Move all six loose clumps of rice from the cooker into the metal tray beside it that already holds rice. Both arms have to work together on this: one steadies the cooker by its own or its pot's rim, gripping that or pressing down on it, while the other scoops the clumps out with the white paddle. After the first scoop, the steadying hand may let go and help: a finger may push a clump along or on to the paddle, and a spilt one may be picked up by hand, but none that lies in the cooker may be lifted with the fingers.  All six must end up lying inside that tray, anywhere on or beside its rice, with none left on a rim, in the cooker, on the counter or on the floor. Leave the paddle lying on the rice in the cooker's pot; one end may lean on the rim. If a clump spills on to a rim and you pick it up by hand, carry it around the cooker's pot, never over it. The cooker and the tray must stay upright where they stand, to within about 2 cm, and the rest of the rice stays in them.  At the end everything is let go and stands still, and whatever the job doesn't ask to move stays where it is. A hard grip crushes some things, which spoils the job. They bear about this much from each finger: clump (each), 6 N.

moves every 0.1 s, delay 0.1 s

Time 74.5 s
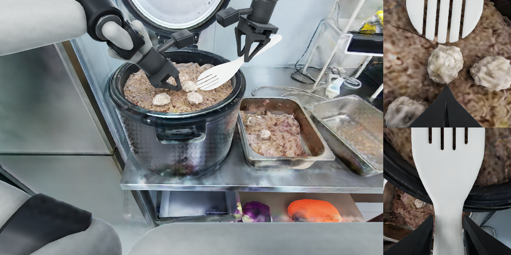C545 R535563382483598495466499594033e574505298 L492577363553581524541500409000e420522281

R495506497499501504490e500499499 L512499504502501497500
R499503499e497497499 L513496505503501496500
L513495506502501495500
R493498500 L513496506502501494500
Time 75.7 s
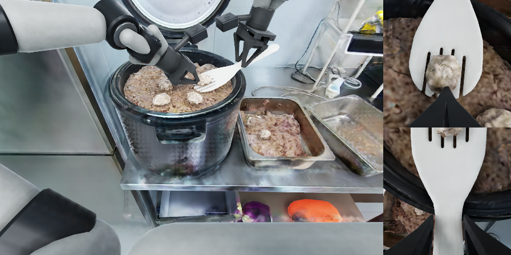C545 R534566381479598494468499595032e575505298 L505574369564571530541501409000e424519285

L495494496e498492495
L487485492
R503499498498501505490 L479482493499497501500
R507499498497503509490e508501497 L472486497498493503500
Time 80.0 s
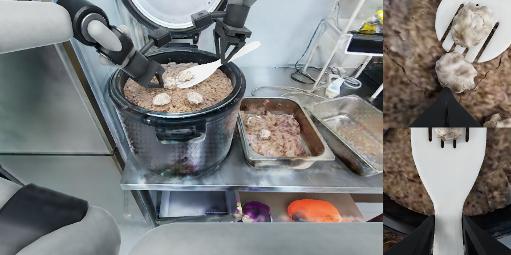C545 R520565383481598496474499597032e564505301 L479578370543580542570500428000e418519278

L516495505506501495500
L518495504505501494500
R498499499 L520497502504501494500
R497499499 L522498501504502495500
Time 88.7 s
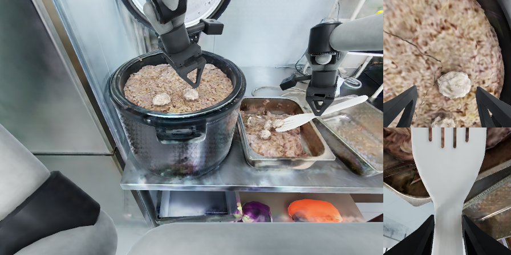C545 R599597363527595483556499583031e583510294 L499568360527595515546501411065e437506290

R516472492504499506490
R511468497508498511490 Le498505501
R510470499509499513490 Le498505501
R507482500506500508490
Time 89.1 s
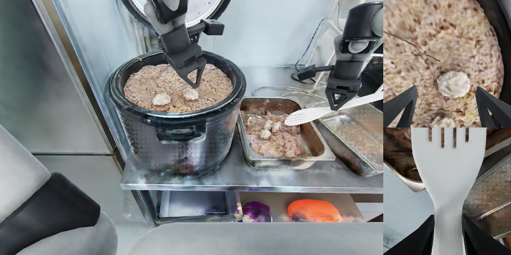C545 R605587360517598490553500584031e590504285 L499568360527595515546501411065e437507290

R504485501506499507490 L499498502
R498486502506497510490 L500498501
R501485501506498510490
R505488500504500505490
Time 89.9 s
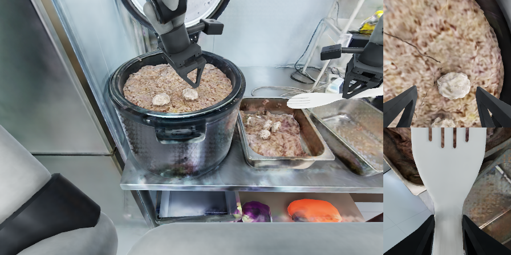C545 R607578361497600503550499586031e597501275 L499568360527595515546501411065e437507290

R501491501503499505490
R500490501504499505490
R501493500502500504490
R501497500
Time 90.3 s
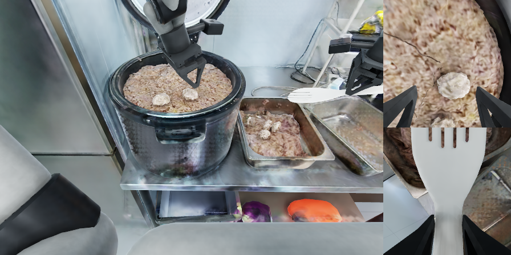C545 R607575361491599507550498587031e599501273 L499568360527595515546501411065e437507290

R498498501
R498499500
R498499500
R498499500
hold
R498499500
hold
R491490507501493503490 L497500495503498495479
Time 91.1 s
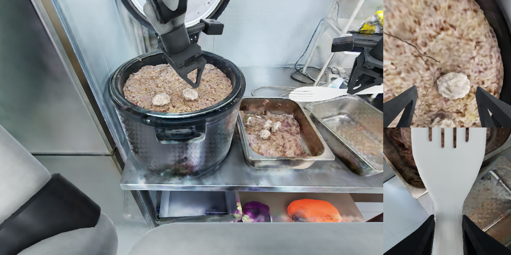C545 R608575361490599508550498587031e600501272 L499568360527595515546501411065e435508290

R483482514502486507490 L493501490506496490479
R483477517502484507490 L490504486506495487467
R485480516502485506490 L491505486506494487479
R485483515501485507490 L493503486507495487468
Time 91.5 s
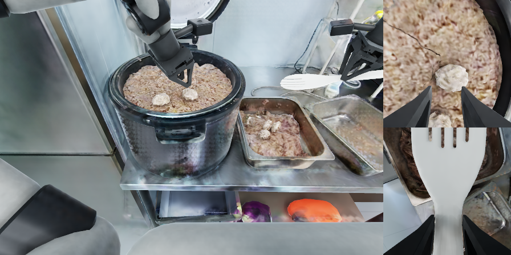C545 R600566367478597509533499594031e599501274 L495568357537590525552502415027e426516284

R484484514501484507490 L493502487507495487479
R483484514501485505490 L496503492503497492492e485510483
R481486513501485504490 L500501497e496496494
R475489512501486503490 L504497499
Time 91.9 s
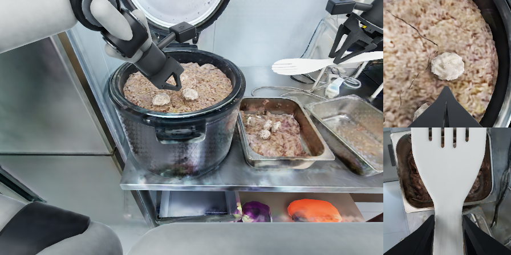C545 R592558373467594505511498599031e596503280 L492569353546582533558500418000e417525276

R473492509500487501490 L506495499
R470495507500487498490 L505499498
R467496506501488496490 L505499498
R479499503501493497490 L503499498
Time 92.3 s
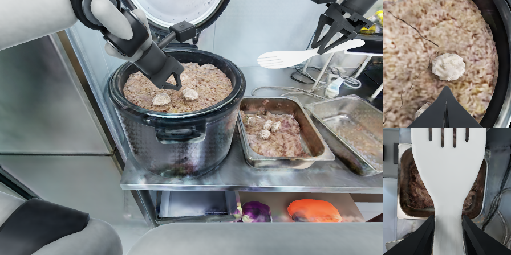C545 R580554377464593500492497600031e593504286 L493569353547582533557501418000e417524276

R478499501501493496490
R473498501501492494490
R476498502501493495490 Le500493499
R471499502501493495490 Le500492499
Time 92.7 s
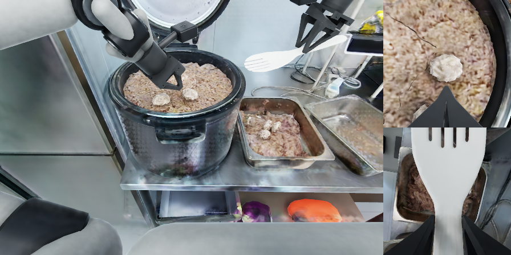C545 R570554378469595497481497598031e589503288 L493569353547582533556501417000e417524276

R471501502502492494490
R478499503502494495490
R473499504502493495490
R470500503502493494490
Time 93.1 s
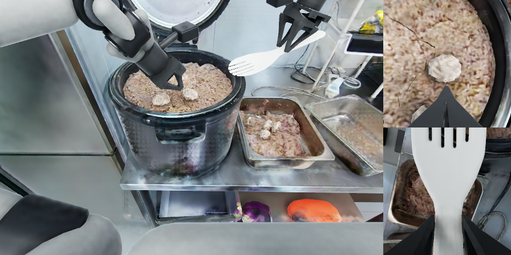C545 R559554378474597495471497596031e585502290 L493569353547582533556501417000e417522276

R476499502502494495490
R474499503502493495490
R477500504502494495490
R477499503502494496490e481495506
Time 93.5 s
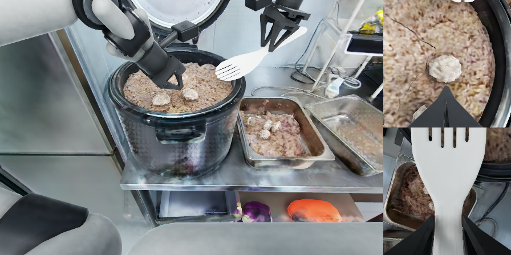C545 R548554379481598494461498592031e580502293 L493568353547582533556501417000e417522276

R485498502502496497490e485494503
R489497503502498498490
R490498503501498498490
R490499503501497498490
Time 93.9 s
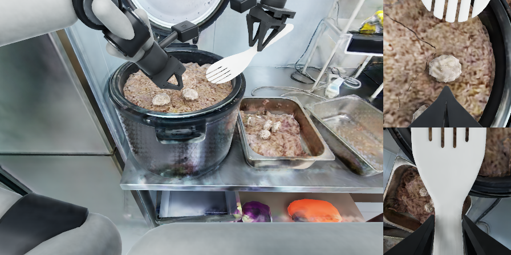C545 R541554379484599494456498590031e575500294 L493568353547582533556501417000e417522276

R490499502501497498490
R493499502501498498490
R497499502501499497490
R496498502501498497490
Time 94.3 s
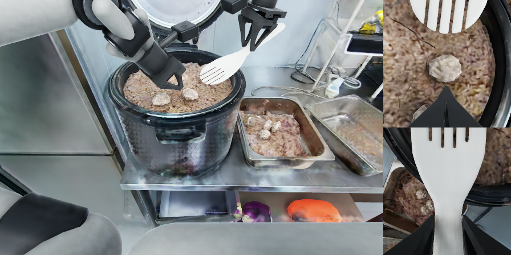C545 R537554380486599494452498588031e572501296 L493568353547582533556501417000e417522276

R495498502501498498490
R496498501e489495500
Re491495499
R500497502
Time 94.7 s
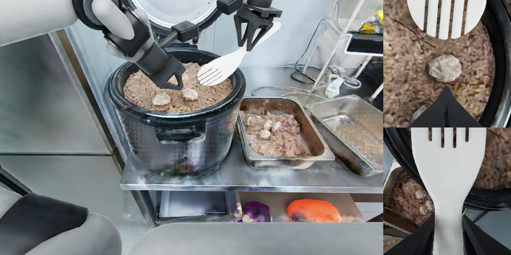C545 R535554379488599493450500587031e570500296 L493568353547582533556501417000e417522276

R499497503
R499497503
R500497503
R500498503
R500498502
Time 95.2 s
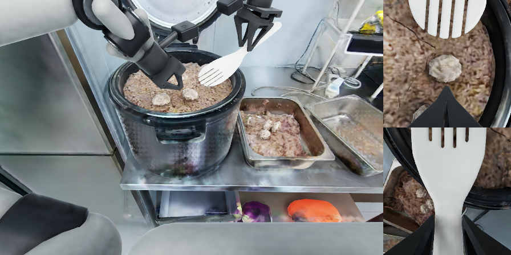C545 R535554380489599494450500587031e569500296 L493568353547582533556501417000e417522276

hold
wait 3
R498508499 L499507500497500505500
R496517498 L499514499494500510500
R496522496 L499518498493500511500
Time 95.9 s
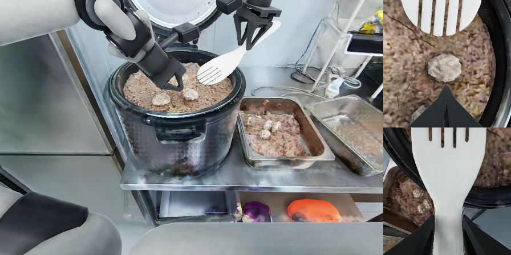C545 R534554380488599496450497587031e569500296 L493570353545584531556501417000e418521277

R496522496 L499516500494499510500
R498519496 L497516501496499506500
R499516496497501501490 L498514501498500503500
R497512494496501503490 L502508504501500499500
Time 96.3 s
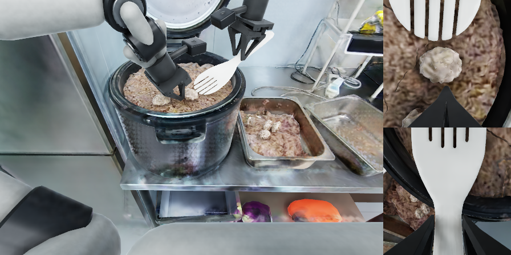C545 R532561379488599496449497586031e569501296 L494576352536590525556501417000e423517282

R495511492496501504490 L507505507503500496500
R497508494497501503490 L510500510506500492500
R501505497 L510498510508500489500
R501504498 L512496510509500487500
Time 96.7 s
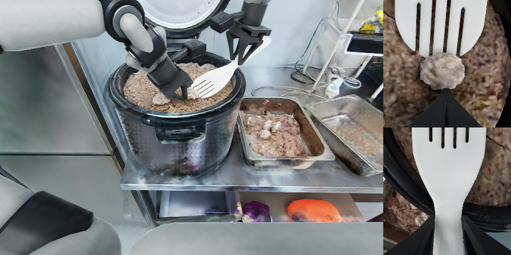C545 R531563378484599494450498586030e570502297 L496578355542586530556501417000e421520281

R498504497 L512494511509499487500
R496506495e495498500 L514494511509500488500e496503496
R493506494e494498500 L515494511508500490500e499497500
R490505494498497500490 L514495510504501496500
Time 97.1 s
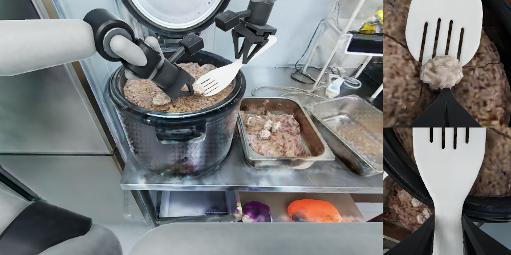C545 R534563379484599495453497588030e571502296 L501576359557572539557500418000e418525279

R490505494498497500490 L514497509
R492505494 L510499506
R492505494 L506500502
R492505494 L495492496
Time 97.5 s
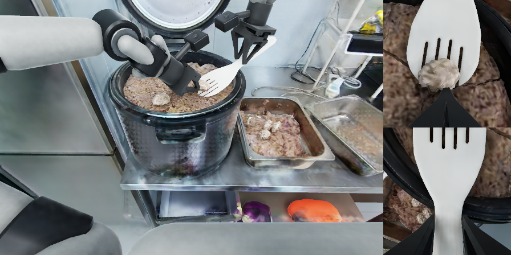C545 R534563379484599495453497588030e570501296 L505575361558570541557501418000e420523281

R491504495 L488483490
R495504494497500504490 L477482487498502504500e490492481
R500504493495503507490 L471485488497503507500e491491482
R504501489494507510490 L465492489496504510500
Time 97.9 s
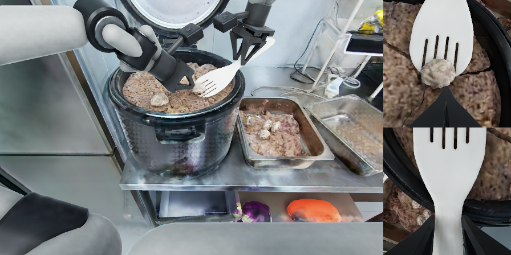C545 R533563378482598493453498588030e571502296 L499570358557573538555501416000e417522276

R507498486494510510490 L465496488495505511500
R505497490496507506490 L476499493496503507500
R509493494500509502490 L476498493496504507500
R510488492501513502490 L468500489494505510500
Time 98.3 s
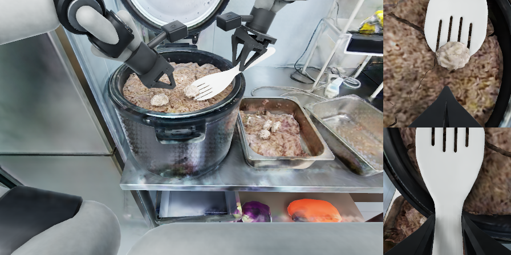C545 R530564372470594486459500591030e576501294 L487569354550581530549502413000e415521271

R512488495501511500490 L475498493496502507500
R501488499502506498490 L478496493497503506500
R491491498502503498490 L475500491495504508500
R487493496502502498490 L474499493496502507500
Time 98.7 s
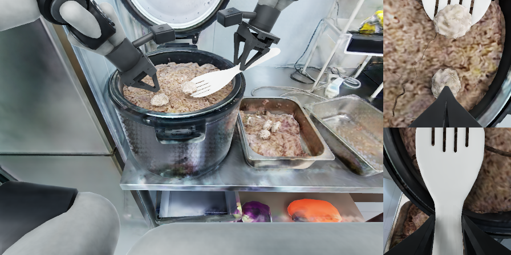C545 R529562368468594489467500594030e577498290 L477569350543588522543501410000e413521268

R495494500502503498490 L486498495498501504500
R499495502502503498490 L494499498
R499495502502503498490 L497500499
R498495502502502498490 L498501499
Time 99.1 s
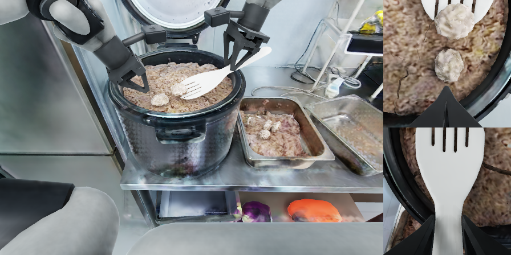C545 R523561366470595489466500594030e575496290 L473568349539590519541501409000e412521267

R498494502502502498490 L498500499
R500495503501503498490 L498500499
R501495503501503498490
R501495503502503499490
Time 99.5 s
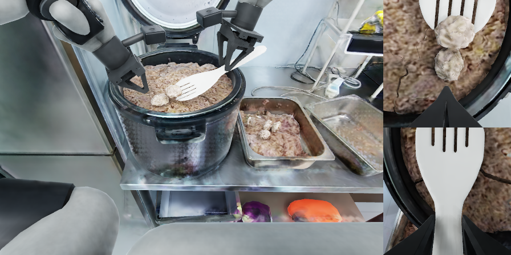C545 R520560365472595489464500593030e573495290 L472568349539590519542501409000e412521267

R502494503502503499490
R504495504502503499490
R506496504501503499490
R507496505501503499490 Le500505501
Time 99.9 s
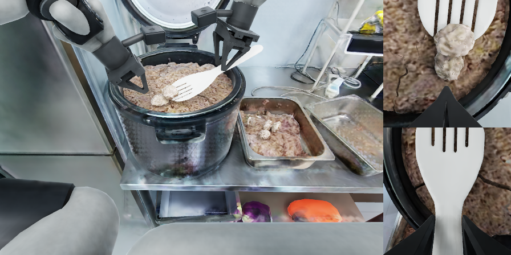C545 R517560364472596490464500593030e572495290 L472569348539590519542501409000e412521267

R508496505501503499490 Le500505501
R509496505501504499490 L499502501
R509496506501504499490 L498502502
R509496506501503499490 L500498502
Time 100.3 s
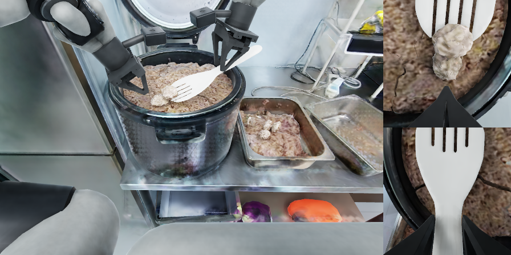C545 R517560364473596490464500593030e572495290 L472569348538590518542501409000e412522267

R507497504 L500498501
R506498503
R504499502
R504499502
